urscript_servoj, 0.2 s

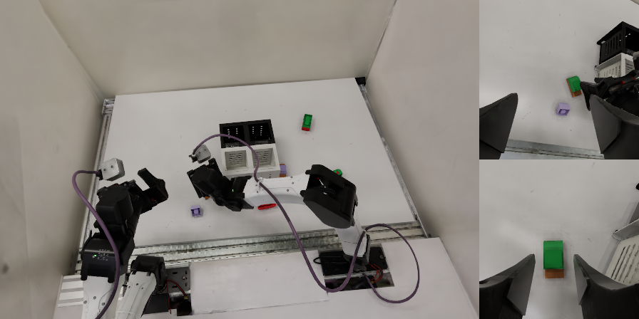R joints 65 116 79 1 32 21, 293 144 98, 76 41 -50, 47 -88 0, 45. L joints -10 26 47 -46 -10 -27, 199 283 252, 91 1 -41, 16 -92 34, 86. Camera -184 49 966, 53 -3 -85, -10 -100 -2
servoj([1.1344, 2.0289, 1.3756, 0.0153, 0.5507, 0.3659]) # right
rq_move(123) # right
servoj([-0.1832, 0.4569, 0.8264, -0.8006, -0.1739, -0.4702]) # left
rq_move(0) # left

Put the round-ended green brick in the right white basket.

servoj([1.1459, 2.0606, 1.3540, 0.0947, 0.5540, 0.3485]) # right
rq_move(122) # right
